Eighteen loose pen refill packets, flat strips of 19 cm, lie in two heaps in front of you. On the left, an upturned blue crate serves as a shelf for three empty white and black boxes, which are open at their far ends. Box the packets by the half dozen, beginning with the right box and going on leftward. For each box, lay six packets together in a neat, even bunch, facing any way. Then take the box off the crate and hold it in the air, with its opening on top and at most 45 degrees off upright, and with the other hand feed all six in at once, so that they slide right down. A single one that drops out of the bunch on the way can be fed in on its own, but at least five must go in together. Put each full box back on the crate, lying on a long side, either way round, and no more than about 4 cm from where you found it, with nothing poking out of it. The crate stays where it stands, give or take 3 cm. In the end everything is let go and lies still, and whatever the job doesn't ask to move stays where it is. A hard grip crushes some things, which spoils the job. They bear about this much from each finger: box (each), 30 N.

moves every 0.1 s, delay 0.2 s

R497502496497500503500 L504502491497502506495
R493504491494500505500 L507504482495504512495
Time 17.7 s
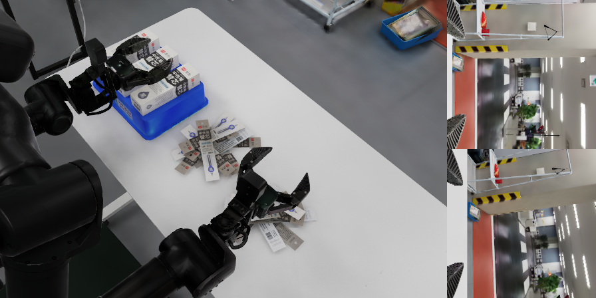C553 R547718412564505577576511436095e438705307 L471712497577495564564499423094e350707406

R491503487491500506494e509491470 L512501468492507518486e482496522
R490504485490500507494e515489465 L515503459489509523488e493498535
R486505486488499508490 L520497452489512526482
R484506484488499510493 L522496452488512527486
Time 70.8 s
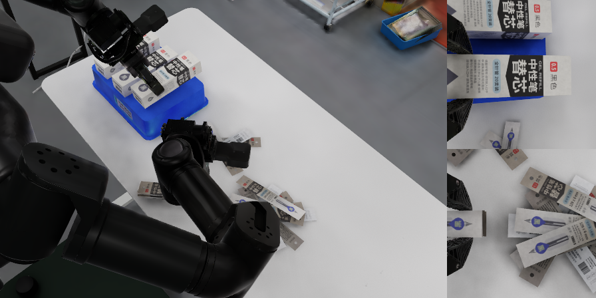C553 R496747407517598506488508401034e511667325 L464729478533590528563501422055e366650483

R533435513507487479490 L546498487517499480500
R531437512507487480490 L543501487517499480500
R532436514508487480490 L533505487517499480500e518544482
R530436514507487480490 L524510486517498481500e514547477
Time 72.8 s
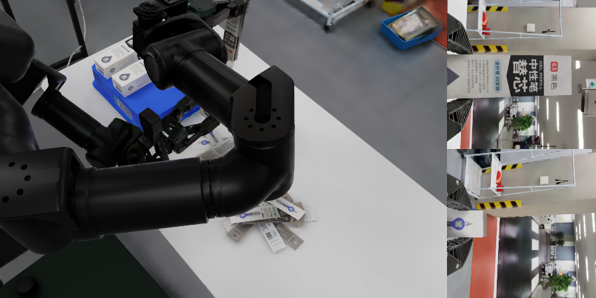C553 R513646469565518574575501433034e517626347 L501727463570491570571499429055e386697445

R492501513 Le494505494
R498500504 L498502501
hold
hold
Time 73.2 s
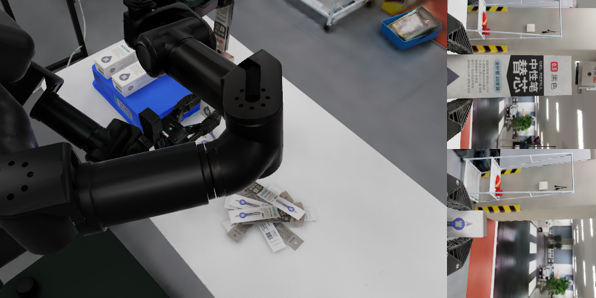C553 R510646473564517575576501435034e516627353 L501727463570491571571499429055e386698445

hold
hold
hold
hold
hold
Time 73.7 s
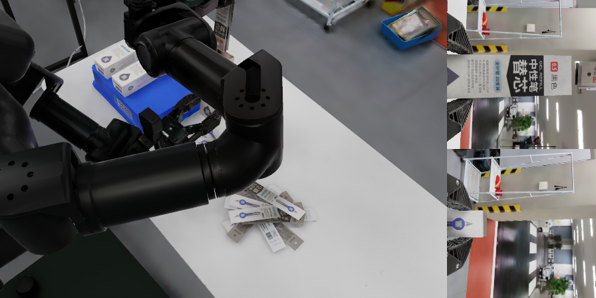C553 R510646473564517575576501435034e516627353 L501727463570491570571499429055e386698444

R499509500
R499517499
R496535497
R495545495
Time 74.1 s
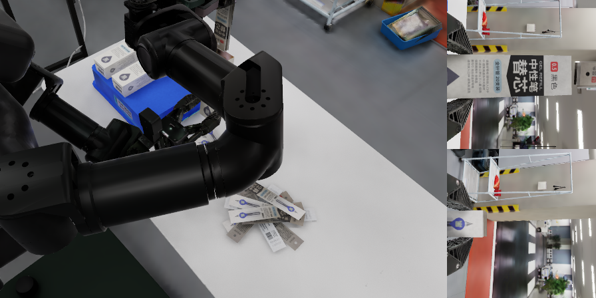C553 R510649473564517575576501435034e516629353 L501727463570491570571499429055e385698444

R493555494
R494556493
R494554493e495539500
R494552493e494540498
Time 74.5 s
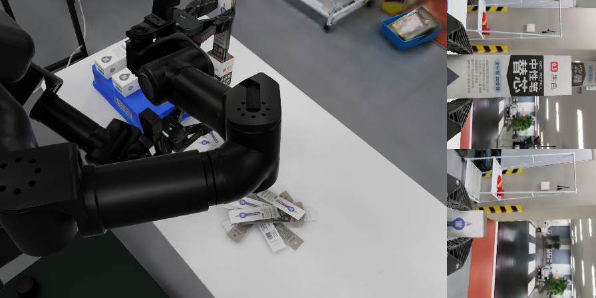C553 R508666471564516575576501435034e515639354 L501727463570491570571499429055e385698444

R495546494
R496538495
R496529497
R497523497
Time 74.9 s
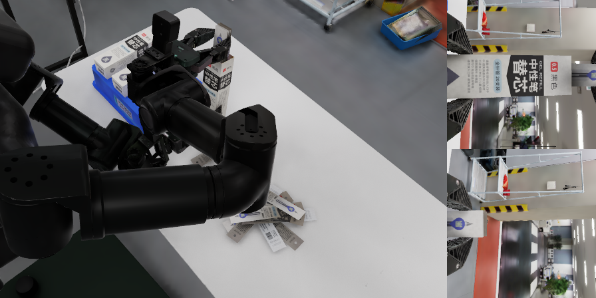C553 R507683469564517575576501435034e513651353 L501727463570491570571499429055e385698444

R498511499500500500515e496515497
R499504500500500500515e497512496
R500501500500501501513
R500500500500501500506
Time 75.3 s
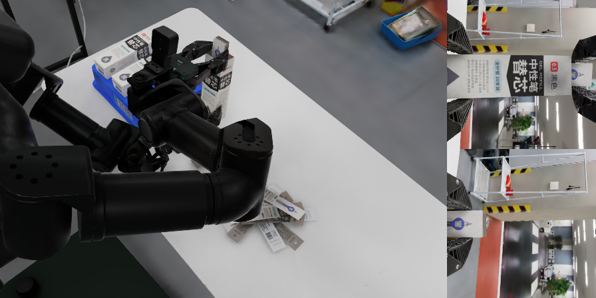C553 R506688469564517575576501435042e512656353 L501727463570491570571499429055e385698444

hold
hold
hold
hold
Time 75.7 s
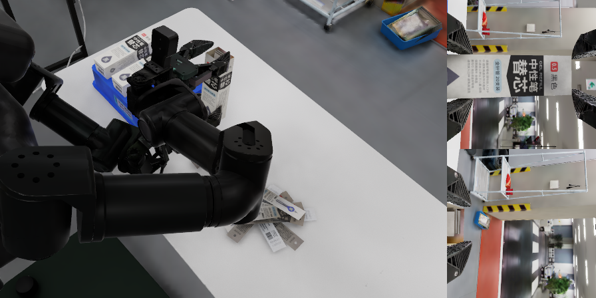C553 R506689468565517574575501434048e512656352 L501727463570491570571499429055e385698444

R507492495
R514484490
R528480477498500503500 L492500509499500502500
R535482467495500505500 L484500517497500504500
R539496459490503509500e514482447 L480498522491501510500e464488529
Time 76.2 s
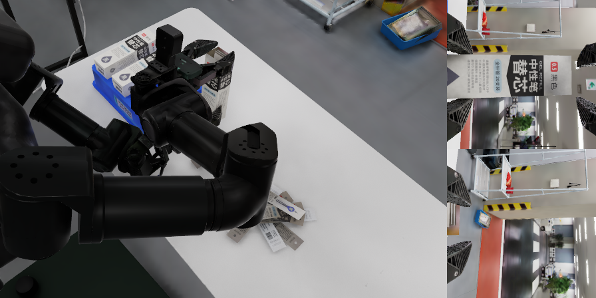C553 R511686464564520574576501435048e515653345 L500727463571492570570499429055e382697447

R533510457487504513500e508486451 L482494520486502515500e461481535
R522521462486507517500 L485487516483502517500
R514526468484510518500 L491485511482502518500
R508526474484511518500 L493481508482503518500
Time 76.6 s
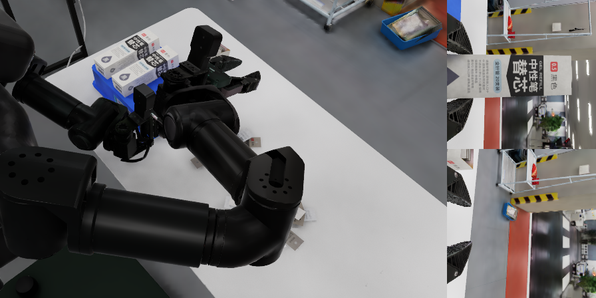C553 R524691447562546564571502429048e519646330 L492730472570522568570502428055e372690458

R509526476485512518500 L490482509483503518500
R508528477487513518500 L483484510484502518500e494473522
R508529477488515517500 L478487510484502518500e495475518
R506529479491519516500 L467492509484502518500
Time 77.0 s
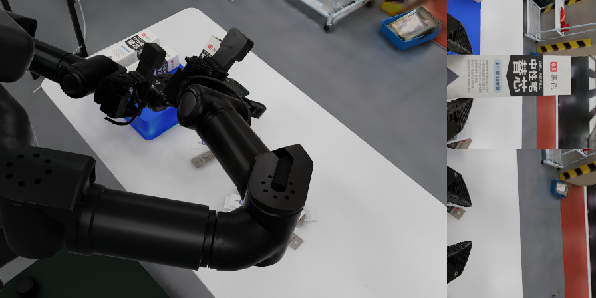C553 R526704435553575540557503418048e519644329 L486727473560559554566502425055e367678470

R504529481494523514500 L459495511484501518500
R501528484497525512500 L457499510485501518500
R500527485499526511500e497508513 L460500510486501517500
R499526486500526510500e497506514 L467507509488501515500
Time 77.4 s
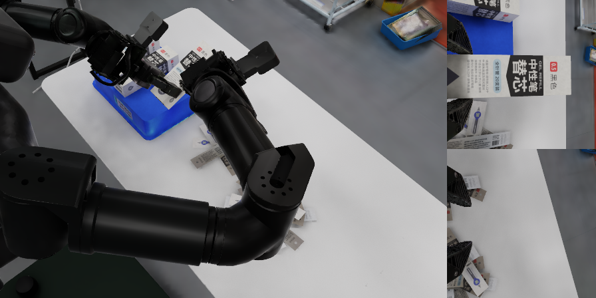C553 R528716427545588517528504404048e519647333 L470728474541585534563501422055e364669476

R501524486499526508500 L473515508489500514500
R500524487500527508500 L484523505492500510500
R498525487500527509500 L494527503495500507500e511498502
R498523487500526509500e496506513 L498523498496501504500e510498501
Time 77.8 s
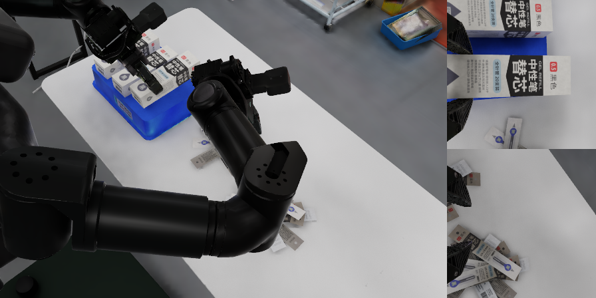C553 R528725422537593501489506401048e517651338 L458733477524595519562500422055e364664478

R500521488500525508500e497504512 L499516499498501503500
R502518489500522506500 L500508500499500502516
R501517490500520506500 L501503498499500501516
R499516492500516505500 L501500498500500500513
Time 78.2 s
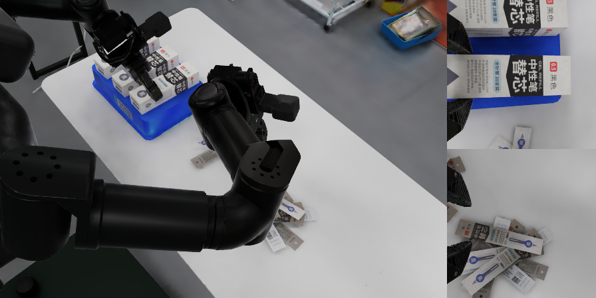C553 R528734417524597491454503411048e515655342 L458740477520597515562500422056e366664479

R499513493500514504500e499498507 L501500498500501500505
R499508496500508503500e501494505
R503499499
R502498501
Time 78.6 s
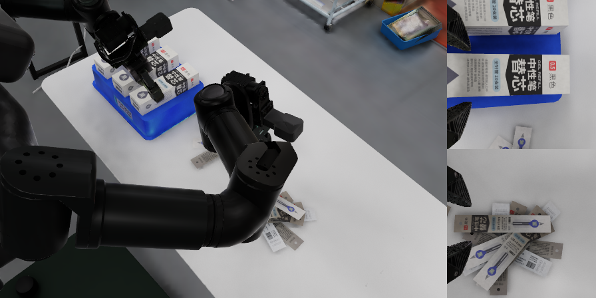C553 R527739414516598487438500422048e514656344 L458740477520597515562500421070e367664479

hold
hold
hold
hold
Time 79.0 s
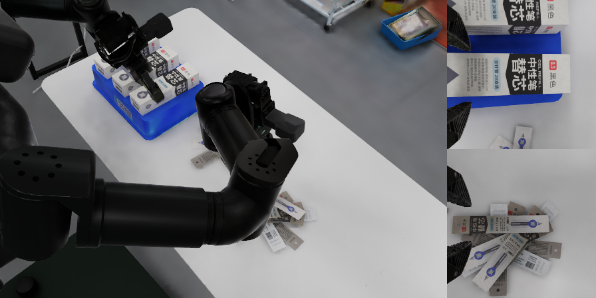C553 R528739414516598487438500422048e515656345 L458740477520597515562500421070e367664479

hold
hold
hold
hold
hold
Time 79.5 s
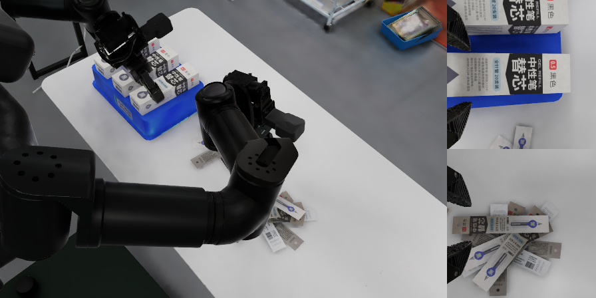C553 R528739414516598487438500422048e515656345 L458740477520597515561500421070e367664479

hold
hold
hold
R504509497496500501500 L499491499
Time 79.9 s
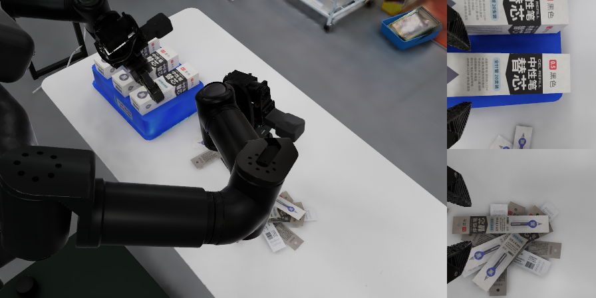C553 R528739414516598487438500422048e514656346 L458740477520597515561500421070e367663479

R508518495493500502500 L498483499
R513527491490500503500 L497473500
R514532489488501504500e491505522 L497468501
R512531488491501503500e491507519 L498470501
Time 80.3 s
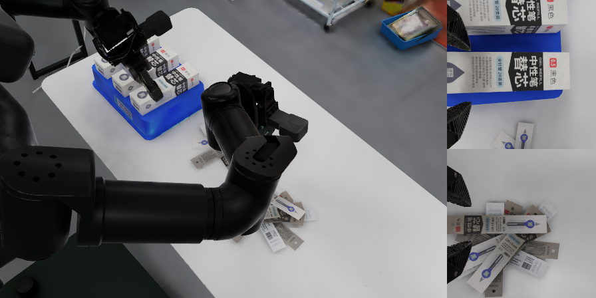C553 R530744413513597479439492421048e513657349 L457735475519597514561500421070e367662479

R512524491494501500500 L499474502e497481507
R507519492497501500500 L499485502e498482506
R501517493 L499494504
R500510495 L498500501
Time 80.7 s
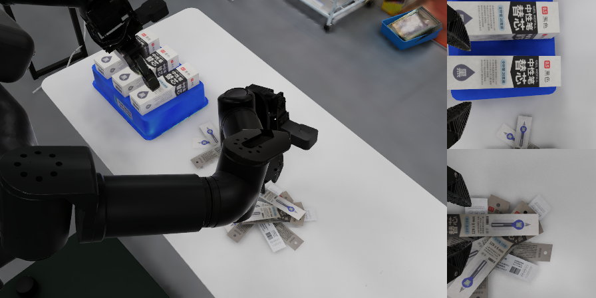C553 R534754409511595470438483423048e510659354 L457725475520597515561499421070e366657481

R499506497
R499503499500500500480
R499502499500500500480 L499500502e499489503
R499501499500500501484 Le500489503
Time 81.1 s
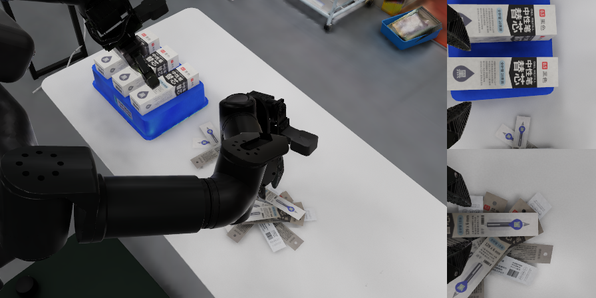C553 R535757408511595470438483423044e510660354 L457725475520597515561500421070e365655482

R499501499500500501494 L499499502
R499501499500500500495
R500501499500500500495
R500501500500500500495
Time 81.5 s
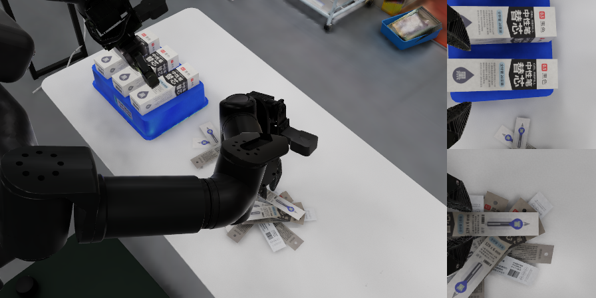C553 R534757408510595470438482423034e510661354 L456725475520597515561500421070e365653482

R500500500500500500505
hold
hold
hold
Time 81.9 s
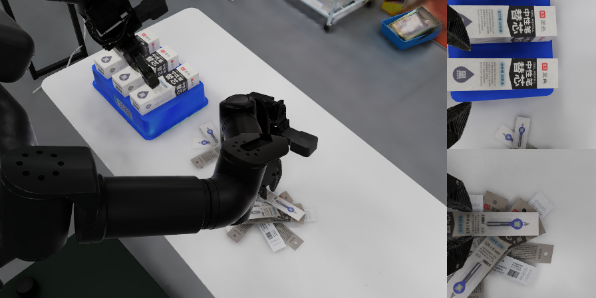C553 R534757408510595470438482423034e510661354 L457725475520597515561500421070e365653482

hold
R499488500
R498476500500498500500
R480474503503493499500
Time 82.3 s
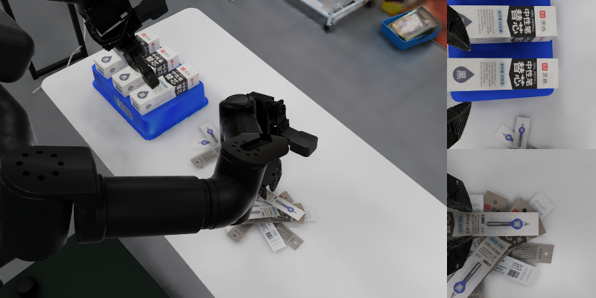C553 R534756408510595469438482423034e510660353 L457725475520597515561500421070e365653482

R460480503505490499500
R440493501505487501500
R437500500505486500500
R433505499505486500500
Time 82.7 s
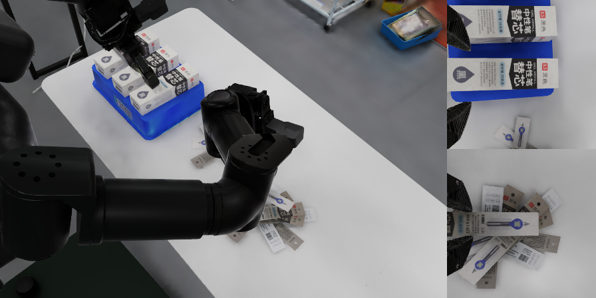C553 R521748409514596477447487416034e513657349 L457725475520597515561500421070e365653482

R432506498505486501500e496500511
R433505499504486501500e494498518
R439502499504486499500
R445505500504488500500
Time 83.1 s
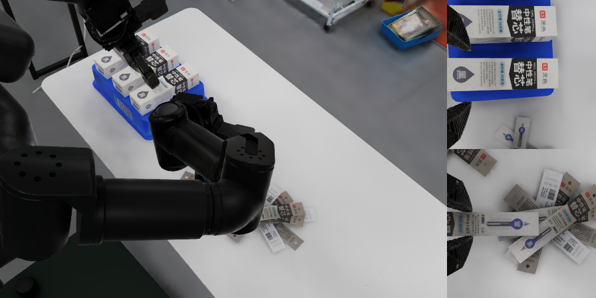C553 R494750410518598487463494407034e511659351 L457725475520597515561500421070e365653482

R449508498503489501500
R466517498502493500500e488509517
R479525497501496500500e489512511
R493523497
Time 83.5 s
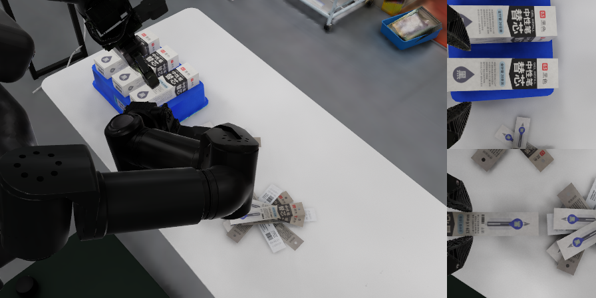C553 R475753411519598496477500403034e507662357 L457725475520597515561500421070e365653482

R497519497
R500512498
R500506498
R500502499499499500514
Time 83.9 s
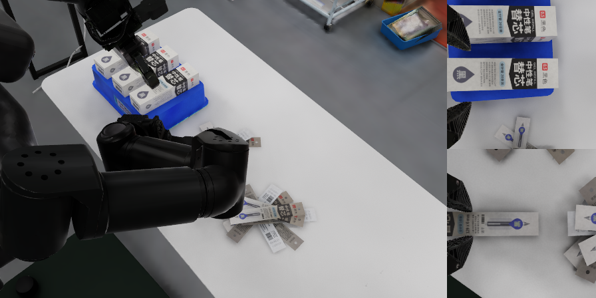C553 R473760410519598496478500403034e505665359 L457725475520597515561500421070e365653482

R500501499500499500513
R501501499500500500510
hold
hold
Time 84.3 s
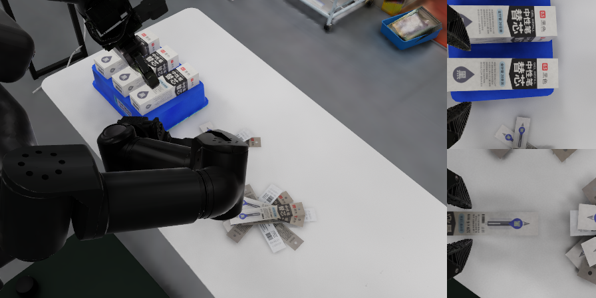C553 R473760410519598496478500402045e505666359 L457725475520597515561500421070e365653482

hold
R501488499
R503475499500498500500
R523469495501493499500
R543470489501489499500
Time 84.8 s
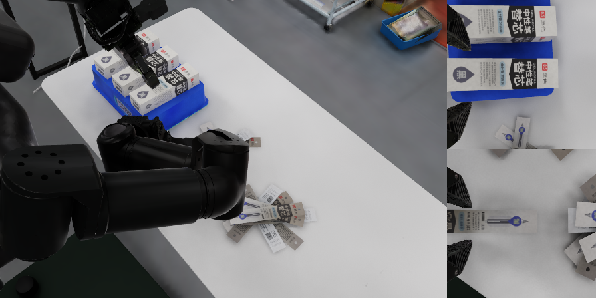C553 R474756409519598495479499402045e508662356 L457725475520597515561500421070e365653482

R558474483500489499500
R562478483500488499500
R563480482501488498500
R562481481501488498500
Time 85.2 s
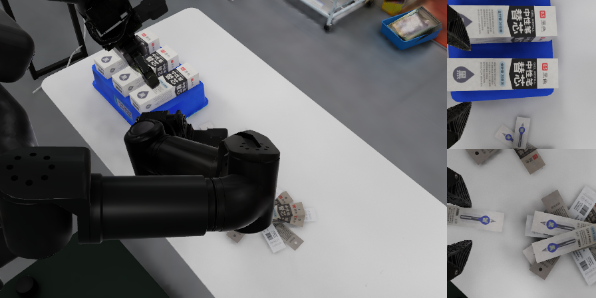C553 R493747403519598499497499400045e516649341 L457725475520597515561500421070e365653482

R556483483500489499500
R552484486500491499500
R542486490501493499500
R535489491501495498500e497495474
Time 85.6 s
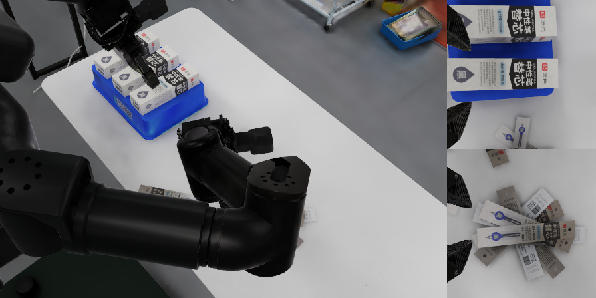C553 R513741396519598502514499401045e520638321 L457725475520597515561500421070e365653482

R520493495e498500486
R507498499
hold
hold
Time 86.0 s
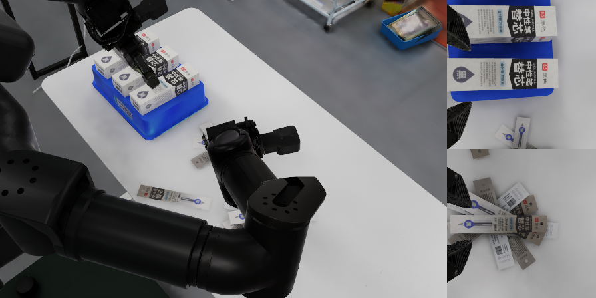C553 R522738393521598504518500402045e519636314 L457725475520597515561500421070e365653482

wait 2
R503508501502500503500
R507517500504500505500
R513526497505501505500
R514531496506502506500
R512530496504502505500
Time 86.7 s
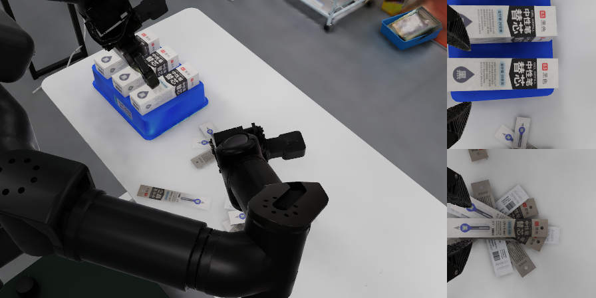C553 R524743395516598510519507402045e519637313 L457725475520597515561500421070e365653482

R510527496501501503500
R504520499
R502516499e499510504
R500510499e499508501
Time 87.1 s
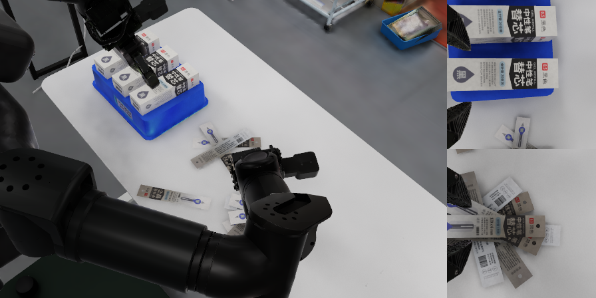C553 R528754395511598514517512402045e519641313 L457725475520597515561500421070e365653482

R499506499
R500501500500500500483
R501499501500500500483
R501499500500500500486
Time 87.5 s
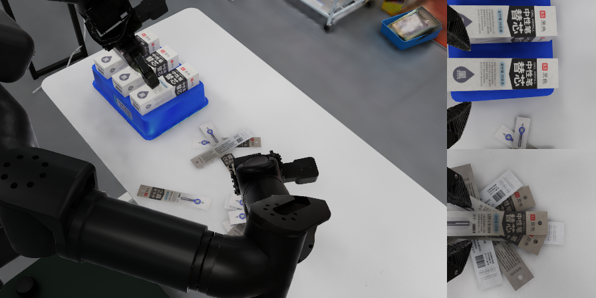C553 R528756394511598514517512402042e518643314 L457725475520597515561500421070e365653482

R501499500500500500494
R501500500500500500495
R501500500500500500495
R500499500500501500505
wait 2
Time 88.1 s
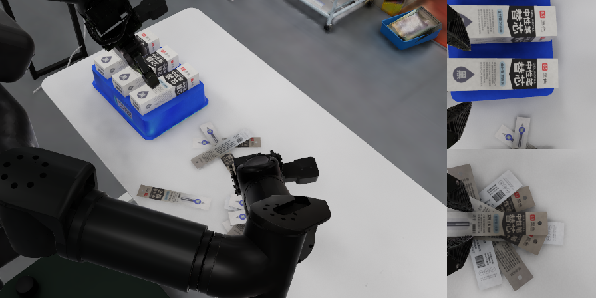C553 R528756394511599514517512402034e518643314 L457725475520597515561500421070e365653482

hold
hold
R499488501
R499476501500501499500
R480475509500505498500
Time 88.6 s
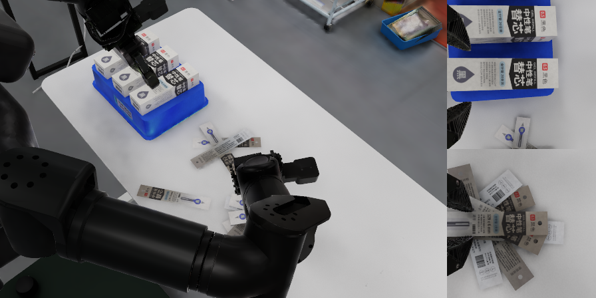C553 R528755394510599513517511402034e518642314 L457725475520597515561500421070e365653482

R458481514498509499500
R437493517497509500500
R433501518497509499500e499527535
R429505517497509500500e495535544
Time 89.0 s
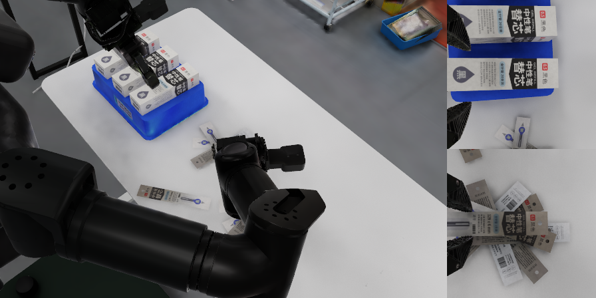C553 R517747398515598509504508400034e518644319 L457725475520597515561500421070e365653482

R428507517497510501500
R431506516497509500500
R433505517497508500500
R440509513497508500500
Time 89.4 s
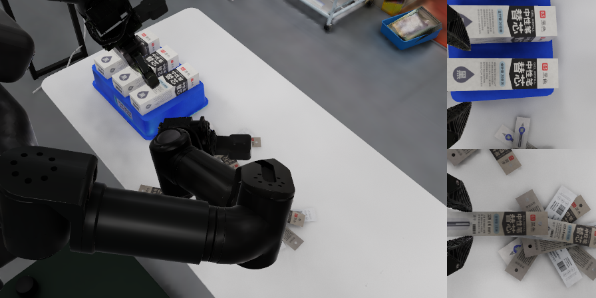C553 R491748406518598502488504401034e515655338 L457725475520597515561500421070e365653482

R449512512497507500500
R467521506498504500500e476515536
R482528503499502500500e483514518
R495525499
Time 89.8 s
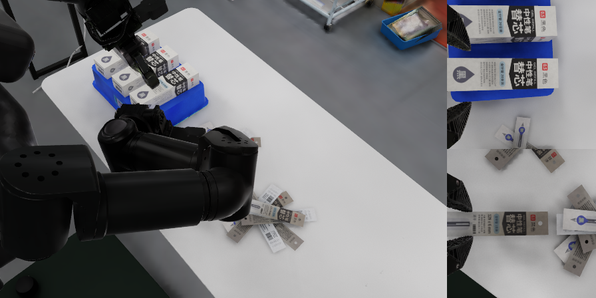C553 R471752411518598497479501402034e507663357 L457725475520597515561500421070e365653482

R498520498
R499512497
R498507497
R498503499500500500514
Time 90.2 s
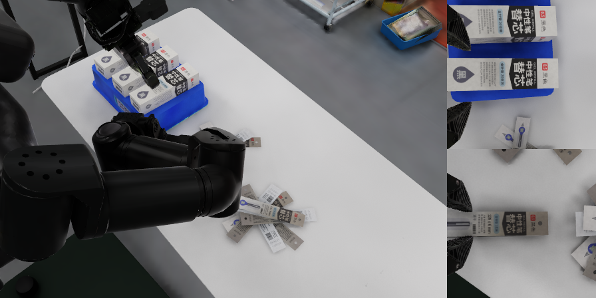C553 R471760411518598496477500403034e503667360 L457725475520597515561500421070e365653482

R499502499500500500513
R499501499500500500510
hold
R499501499
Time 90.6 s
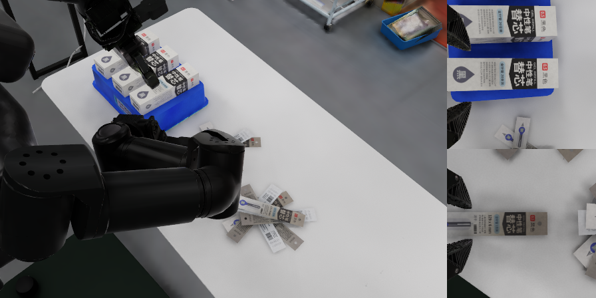C553 R470760411518598496477500403045e503667360 L457725475520597515561500421070e365653482

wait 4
R502488500
R503475499
R527469498500501499500
R547470495
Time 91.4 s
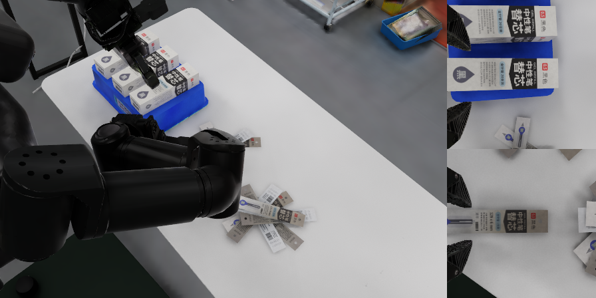C553 R470756410518598495477500403045e506664358 L457725475520597515561500421070e365653482

R563475492500503498500
R565479491501503499500
R566482491501503499500
R566482491501503499500
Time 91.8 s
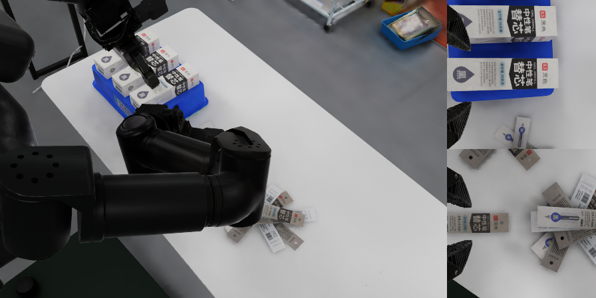C553 R491747406519598495476499403045e514655347 L457725475520597515561500421070e365653482

R559483493500503499500
R554484493500503498500
R544487495501502498500
R537489495
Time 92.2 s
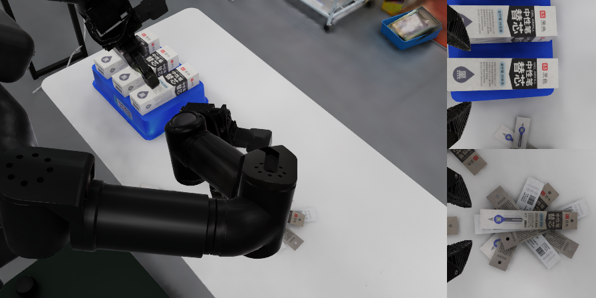C553 R515741402520598494473499404045e519647332 L457725475520597515561500421070e365653482

R521493498
R509495501
R501498502
R501498502
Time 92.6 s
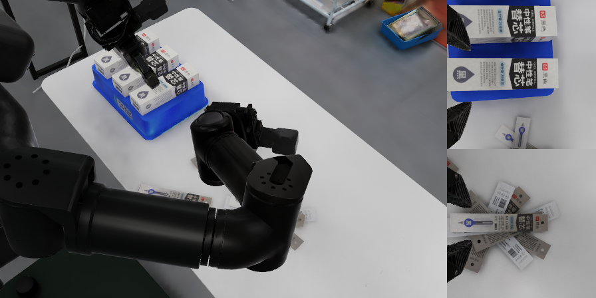C553 R522740400521598494472500404045e519644328 L457725475520597515561500421070e365653482

R501498502
R502498501
R501498501
hold
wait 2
